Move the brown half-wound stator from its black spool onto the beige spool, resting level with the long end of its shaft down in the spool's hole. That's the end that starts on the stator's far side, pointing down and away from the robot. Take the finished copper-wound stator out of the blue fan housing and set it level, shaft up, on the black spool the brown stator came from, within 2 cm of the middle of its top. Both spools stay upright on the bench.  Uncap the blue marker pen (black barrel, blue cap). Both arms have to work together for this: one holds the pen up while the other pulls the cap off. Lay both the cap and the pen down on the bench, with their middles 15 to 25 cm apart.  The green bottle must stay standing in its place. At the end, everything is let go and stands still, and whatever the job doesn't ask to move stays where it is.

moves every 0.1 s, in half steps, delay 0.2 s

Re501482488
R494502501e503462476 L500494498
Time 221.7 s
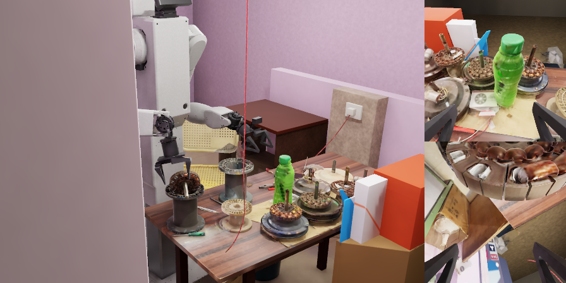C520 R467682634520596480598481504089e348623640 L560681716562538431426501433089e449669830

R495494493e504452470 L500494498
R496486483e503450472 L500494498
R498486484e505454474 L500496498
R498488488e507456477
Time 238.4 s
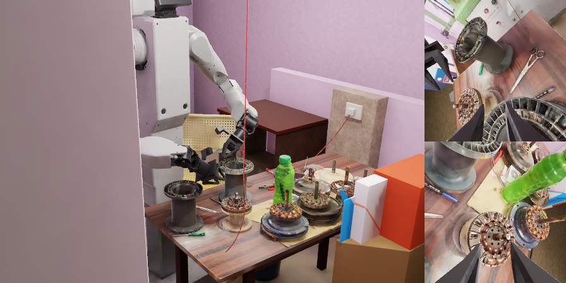C520 R509695664567563538574446459035e365652656 L512690712443556439482563575025e519651851

R490476503474468483500 L461510487510522469500
R489480511476468485500 L447510485512526467500
R491488509483476490500 L467508488509516475500
R488486513479472487500 L456518482510524467500
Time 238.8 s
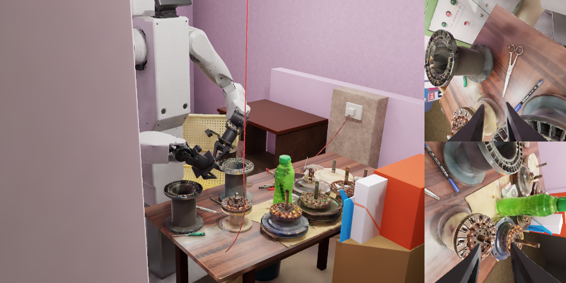C520 R507688666565562543568427502035e363646650 L502694711447575459516556581025e525654842

R489480511470464480500 L452528484515532458500
R489480509474468483500 L454546484518538452500
R493486507485480490500e499476478 L465544473513534457500
R496494503492490497500e500478480 L494560483516532456500
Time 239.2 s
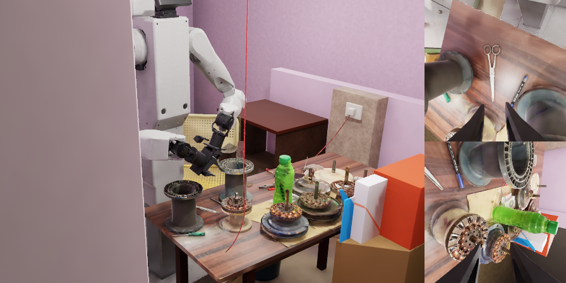C520 R504686669562563547555423533035e362643648 L492702712467592482549534580025e525660830

R497496494 L504568486517530458500e519510426
R503492490 L505550489512522469500e529498441
R500498496 L513532490507516477500
L518510488502506486500
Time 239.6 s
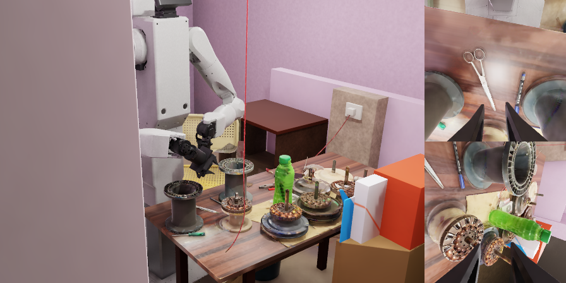C520 R503685670560564548550423539035e362640646 L487714710491600497573509568025e523666816

Re499492492 L509502493
Re499492492
Le507498495
Le507496495
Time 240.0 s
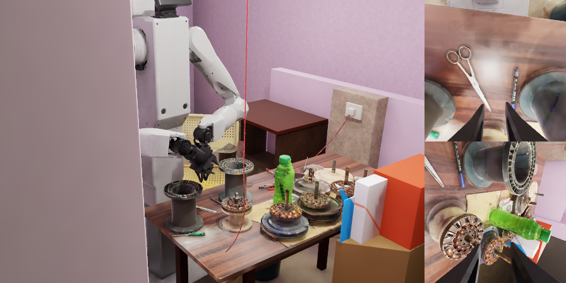C520 R503685670560564548550423540035e362640645 L490717710500600500576500565025e526665812

hold
hold
hold
L507514505504498497494
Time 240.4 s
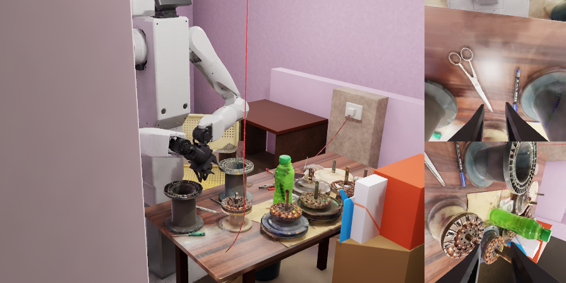C520 R503684669560565547550424541035e362639645 L489717710500600500577500564025e527665811

L513530510507500493494
L528558518512500485500e518492486
L535578523516500482500e519494480
L542576519516498482500
L547564510512498481500
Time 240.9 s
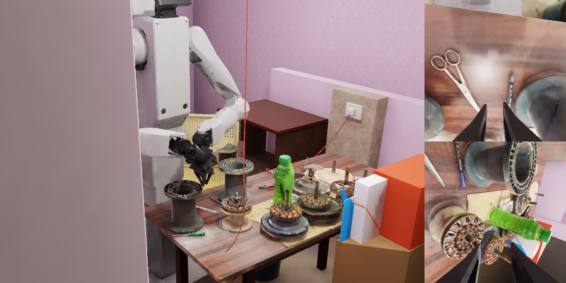C520 R503685669560565548550424540035e362639645 L492725713506600506576492564019e528665810

L528556505507500491500
L514548502e514494486
L512538501e520490488
L520528498
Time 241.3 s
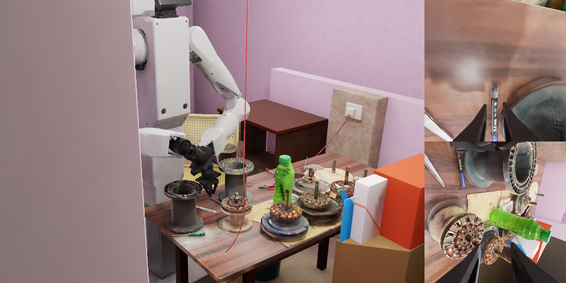C520 R503685669560565548550424541035e362639645 L499738715515598514574480564019e529665808

L519512494498498498481
L510506497500500498481
L502506500500500500494
L500506504
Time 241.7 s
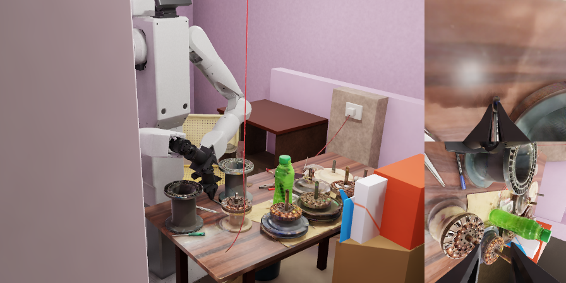C520 R503685669560565548550424541035e362639645 L500742714514598513574481564003e530664806

L499506506
L499506506
L492486503
L486468502
L462440497495500507500
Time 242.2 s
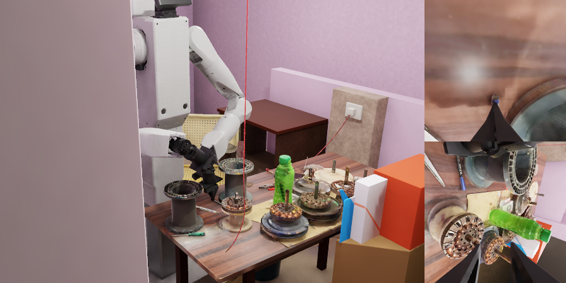C520 R503685669560565548550424541035e362639645 L501742714515598513574480564000e531664805

L441420489486502514500e522486503
L437422484481502520500e528482505
L455428474479502522500
L484426466477500523500
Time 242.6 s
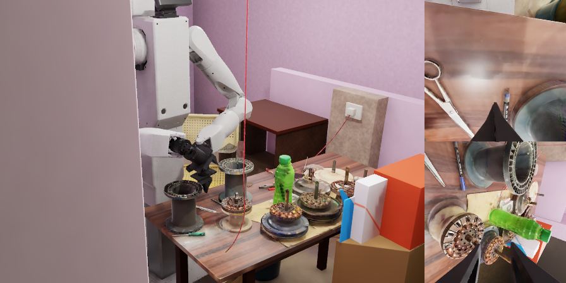C520 R503685669560565548550424541035e362639645 L493733714510599510575486565000e531663806

L500426466477502525500
L521408458472504533500
L535390446465502538500
L547388445468502534500
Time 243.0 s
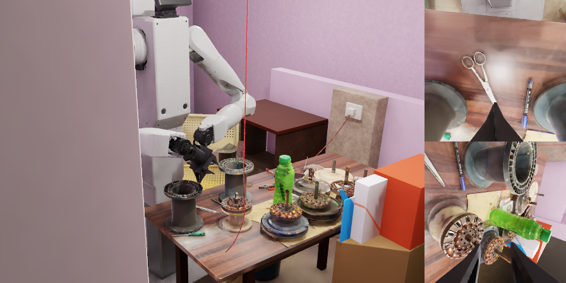C520 R503685669560565548550424541035e362639645 L485717707487599492576515563000e537659810

L546402455472502527500
L526434471482502518500
L514458486488502513500
L502482498497504506500
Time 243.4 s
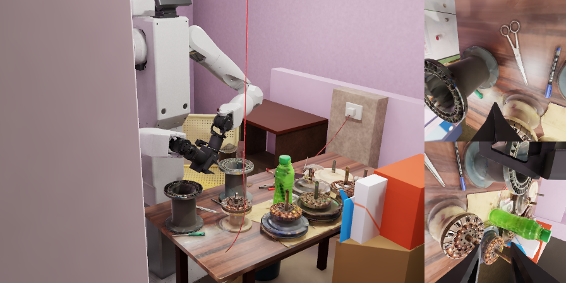C520 R503685669560565548550424541035e362639645 L494696695465589470569546556000e546651814

L502492500
L502496500
L500494498
L500494498
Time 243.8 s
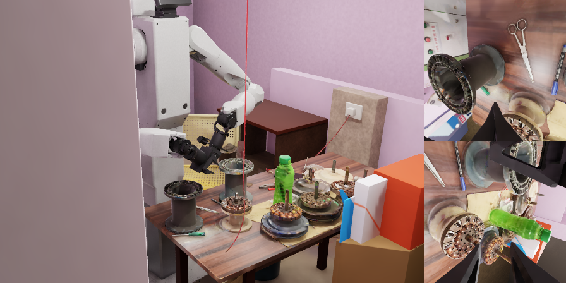C520 R503685669560565548550424541035e362639645 L494693694460586469567550554000e547649815

L498496500
hold
hold
hold
hold
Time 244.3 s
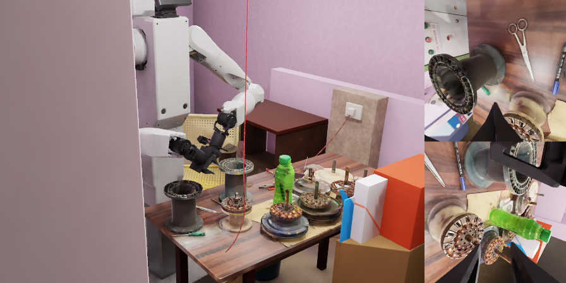C520 R503685669560565548550424541035e362639645 L494693694460586469567550554000e547649815

L501516508505498493523
L502534514512498485523
L501568528524498473518
L501592538533498462500
L497600538535496458500
L496600536533496458500
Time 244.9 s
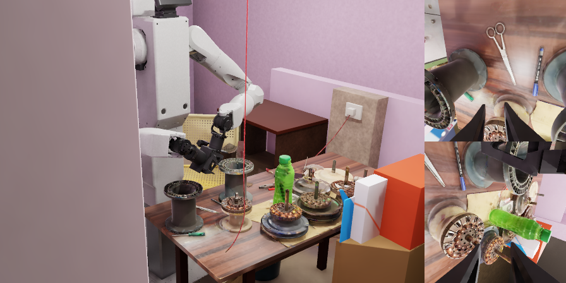C520 R503685669560565548550424541035e362639645 L496703701476595481574531560023e546651813

L500594532531496460500
L502588531531496462500
L512574520519496478500
L519560508505498495500e510494487
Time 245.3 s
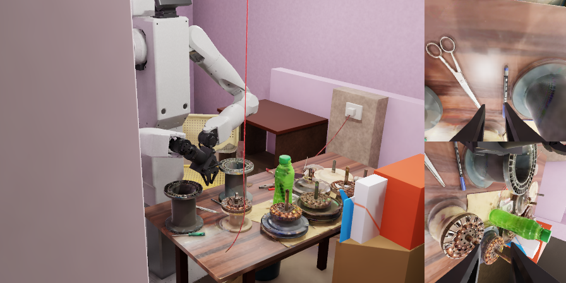C520 R503685669560565548550424541035e362639645 L497723710507600506576491564023e539658805

L519554510e525482497
L539560525506496501500
L500500500500500500500
L500500500500500500500
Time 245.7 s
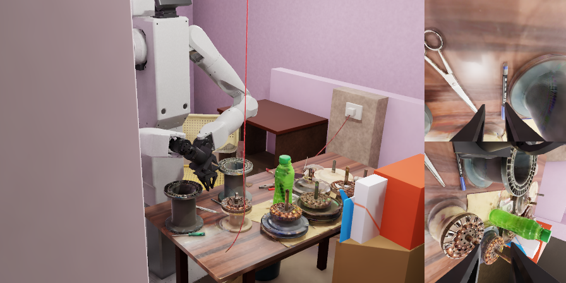C520 R503685669560565548550424541035e362639645 L498726707514599507576485563023e538659799

L486492486493500505500
L503504490
L506504501
hold
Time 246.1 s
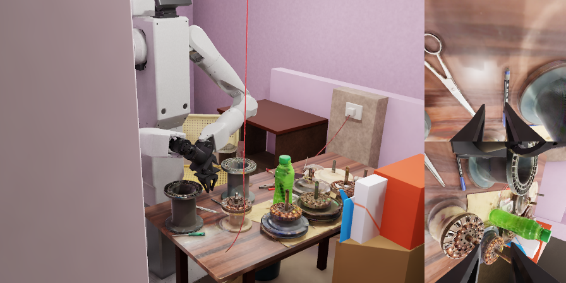C520 R503685669560565548550424541035e362639645 L498729708511599506576487564023e538660801

hold
L500516502502498500500
L497530506504498500500
L499540508506498499500
L497542508506498501500e500500486
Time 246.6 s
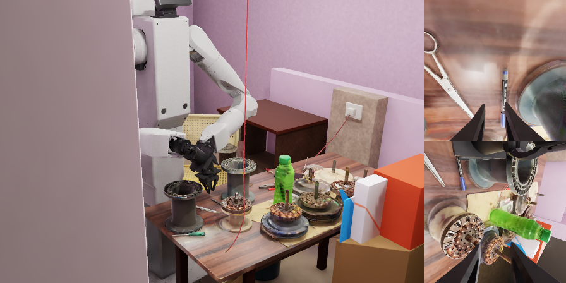C520 R503685669560565548550424541035e362639645 L499730708512599507575486564023e538660801

L504534515e511492495
L520520517
L535508508
L537506511
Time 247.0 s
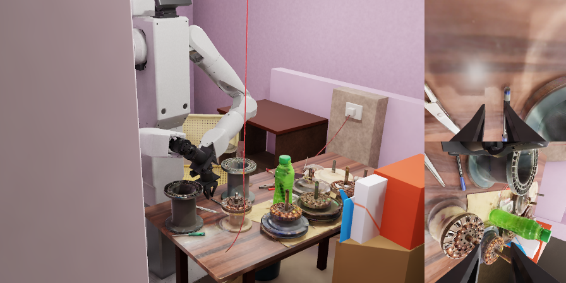C520 R503685669560565548550424541035e362639645 L497738711511599511576484563023e537660800

L521506513
L509504507
hold
hold
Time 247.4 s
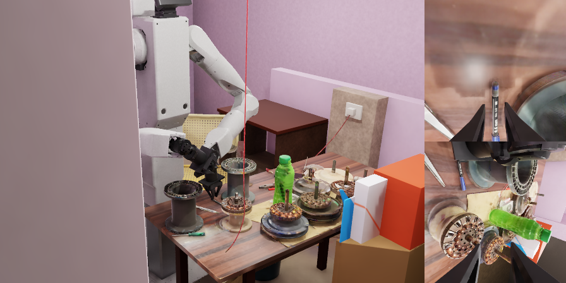C520 R503685669560565548550424541035e362639645 L503739712511599510575485565023e539658802

hold
L502506500
L504512502
L504514502
L504514502
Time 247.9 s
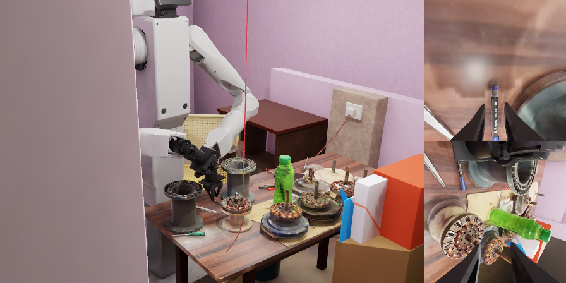C520 R503685669560565548550424541035e362639645 L503739711511599510575485565023e540658802

L502514502
L500510502
L500508502
L500508502e507494493
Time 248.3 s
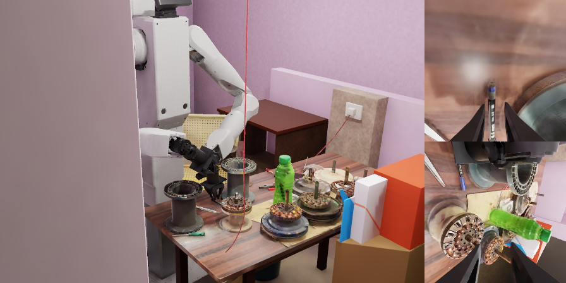C520 R503685669560565548550424541035e362639645 L505742711512599510575485565023e540658802

L500508504e509494493
L502506502
L502504498
L502506498
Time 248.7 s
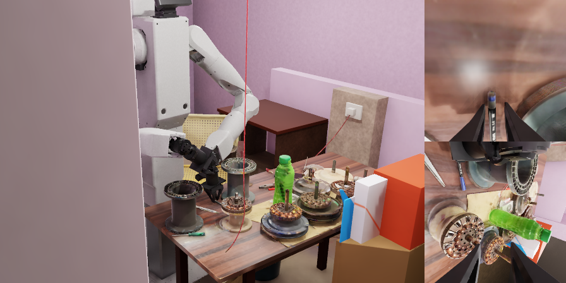C520 R503685669560565548550424541035e362639645 L504743713512599510576484564023e540658801

L500500500
L500500500
hold
hold
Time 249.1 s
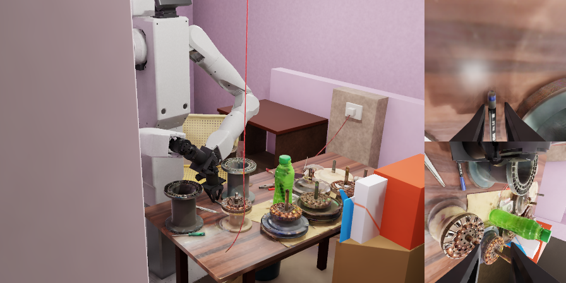C520 R503685669560565548550424541035e362639645 L504743713511599511575484564023e540658801

L498502498496500503491
L497504496493500507491
L496502498495500505481
L502500502500500502487
L504500502500500500493
L502500502500500500493
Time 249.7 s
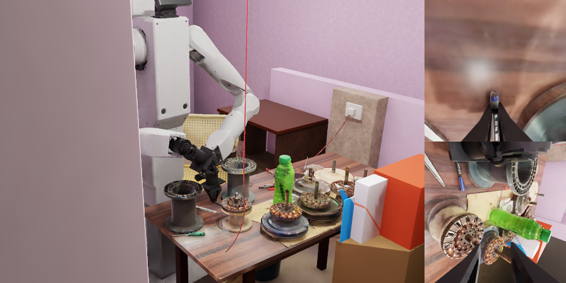C520 R503685669560565548550424541035e362639645 L502744711508599507576489564008e541658802

L502500502500500500493
hold
hold
hold
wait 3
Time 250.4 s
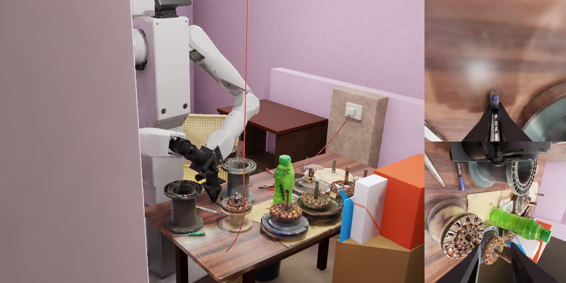C520 R503685669560565548550424541035e362639645 L503744711508599507576489564008e541657802

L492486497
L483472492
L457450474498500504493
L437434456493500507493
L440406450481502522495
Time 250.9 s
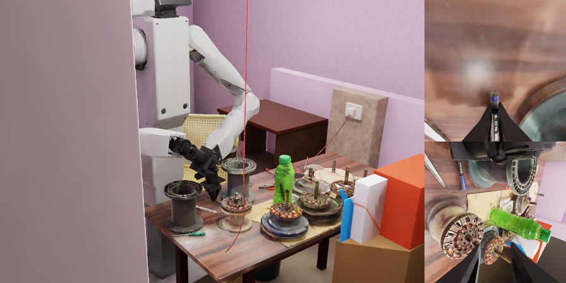C520 R503685669560565548550424541035e362639645 L502741712509599509576487564007e541657802

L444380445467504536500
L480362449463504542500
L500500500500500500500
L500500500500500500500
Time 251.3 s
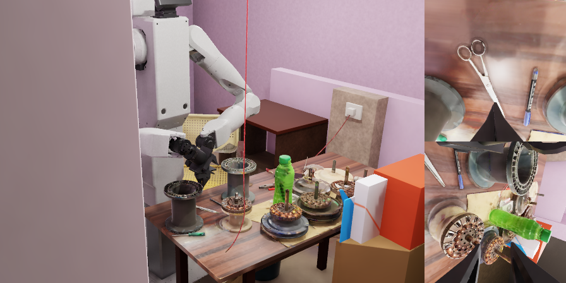C520 R503685669560565548550424541035e362639645 L488724703492600496577509564000e541657801

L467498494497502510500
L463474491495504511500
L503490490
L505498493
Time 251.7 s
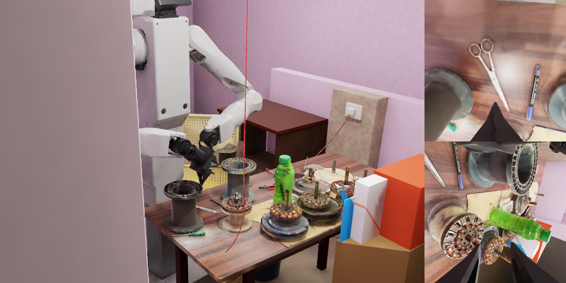C520 R503685669560565548550424541035e362639645 L488718702484598490576519563000e544654805

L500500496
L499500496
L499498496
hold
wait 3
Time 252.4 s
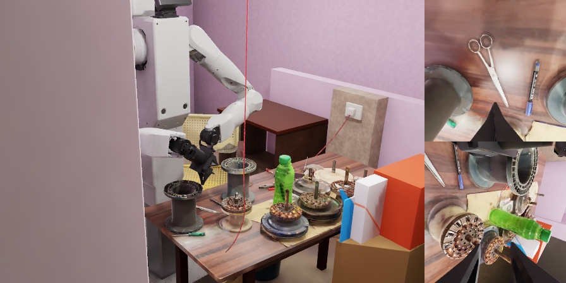C520 R503685669560565548550424541035e362639645 L489717701485598490576518563000e544654804

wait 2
L504518502502500496540
L509534505505500493540
L521560507510500483530
L525580513515500478510
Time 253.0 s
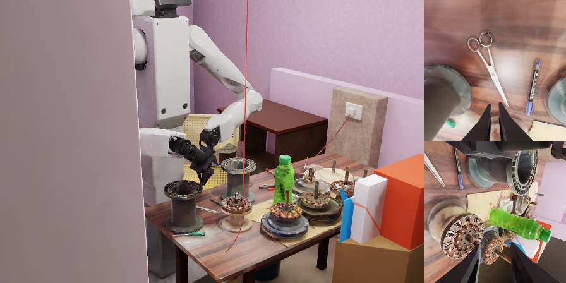C520 R503685669560565548550424541035e362639645 L490719701487599490576516563020e544655803

L525570511512500485500
L527550509507500493500
L537536511
L541530513
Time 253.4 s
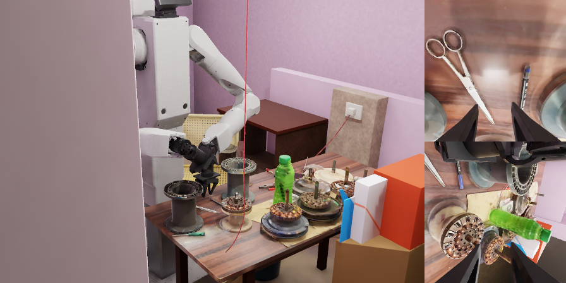C520 R503685669560565548550424541035e362639645 L494733703498600498577502563039e541657800

L542526515
L542522517
L525512511
L509504505
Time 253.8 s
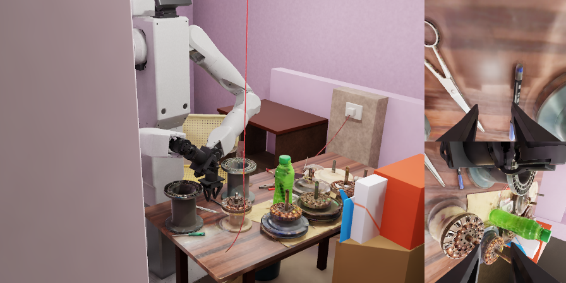C520 R503685669560565548550424541035e362639645 L500738704499600499578502563039e542656801

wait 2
L505500505
L511500509
L511504509
L507510505
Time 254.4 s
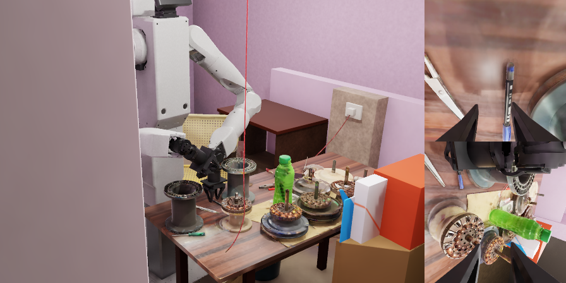C520 R503685669560565548550424541035e362639645 L502739705499600499578502563039e543656802

L502512500
L500516500
L500512502
L498508502
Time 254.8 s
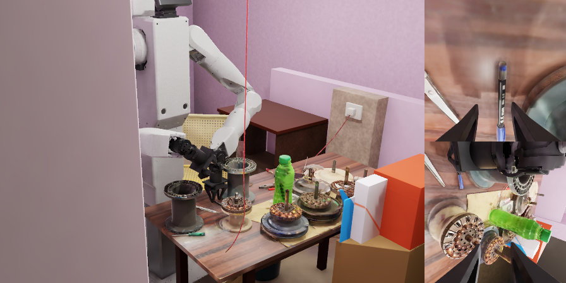C520 R503685669560565548550424541035e362639645 L504740706500600499577501563039e543655803

L498508502
L500510502
L498508502
L496508501
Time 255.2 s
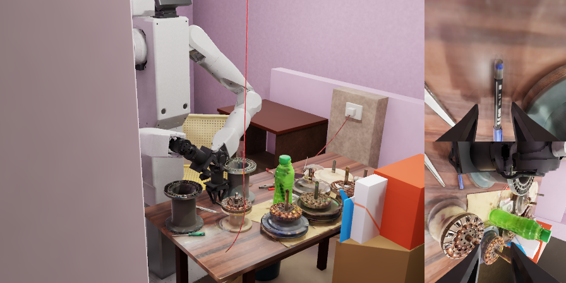C520 R503685669560565548550424541035e362639645 L506742706500600498577501564039e543655803

L496508501
L496508501
L494506501
L494504501
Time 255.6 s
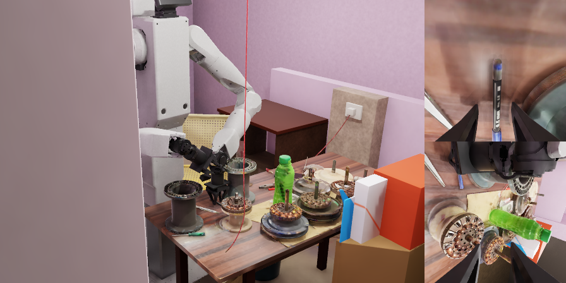C520 R503685669560565548550424541035e362639645 L506743706500600499577501564039e543655803

L494502501
L494502501
L496502501
L496502501
hold
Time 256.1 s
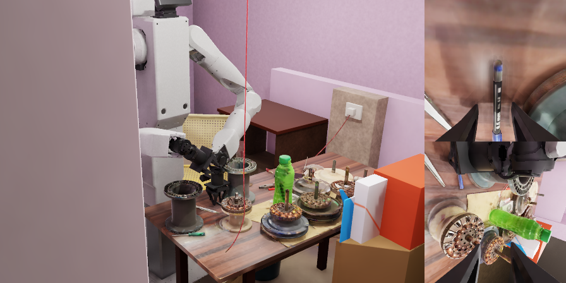C520 R503685669560565548550424541035e362639645 L506743706500600499577501564039e543655803

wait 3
L497500506
L493500511
L492500513
L492500515
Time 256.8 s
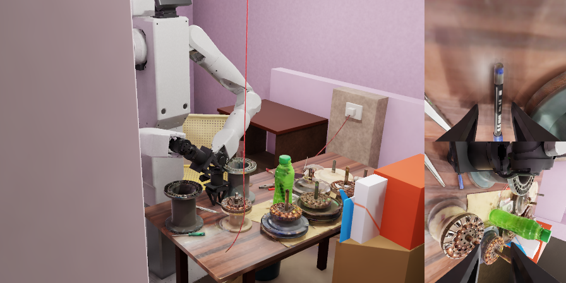C520 R503685669560565548550424541035e362639645 L505743706500600499577501564039e543656803

L494498513
L495498511
L497500510
L501502510
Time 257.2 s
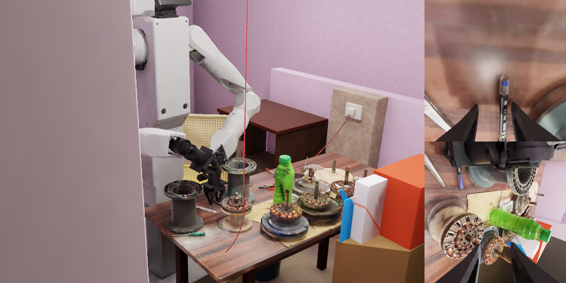C520 R503685669560565548550424541035e362639645 L502743708499600499578502563039e542656804

L501502506
L503502504
L503504504
L503504504
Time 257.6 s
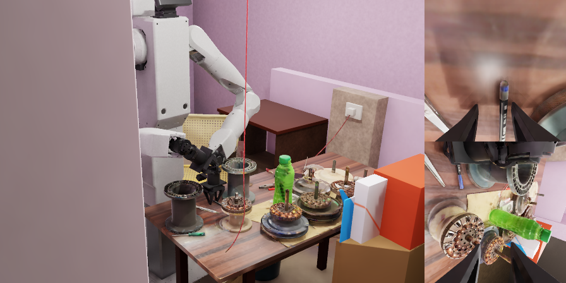C520 R503685669560565548550424541035e362639645 L502744709499600498578501563039e542656805

L501504504
L501506504
L502504502
L500500500
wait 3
L504502502500500500483
L504502502500500500483
L500502500500500502469
L500502502500500500479
L501500504500500500492
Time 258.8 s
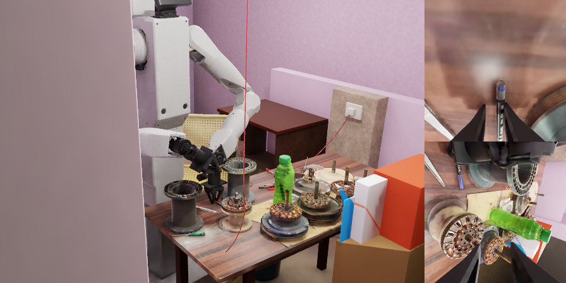C520 R503685669560565548550424541035e362639645 L502744709500600499578501563015e542656805

L501500504500500500493
L500500502500500500493
L498500500500500500493
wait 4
L496488500
L494476497
L481460488
L466450478
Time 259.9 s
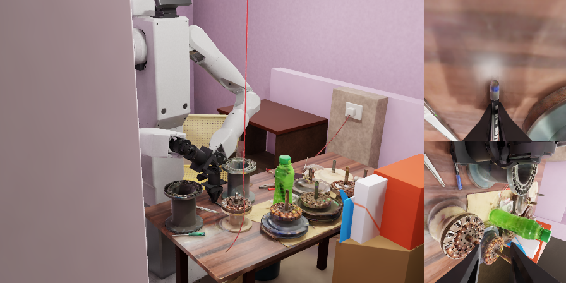C520 R503685669560565548550424541035e362639645 L502743709500600499578501563008e542656805

L460430469493500505493
L459414461488500513493
L473392454481502522493
L493382457477502525493
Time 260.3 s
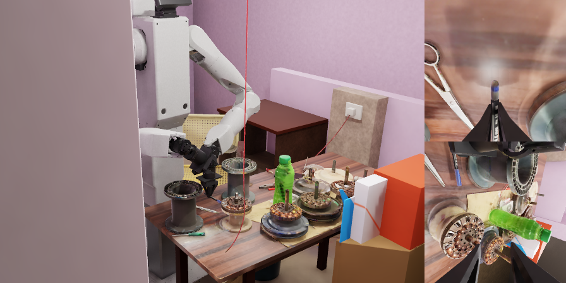C520 R503685669560565548550424541035e362639645 L495734708497600499578503563008e542656805

L513380457472502529493
L537388462474500527493
L541402465479500526493
L539412464481500522493e524474519
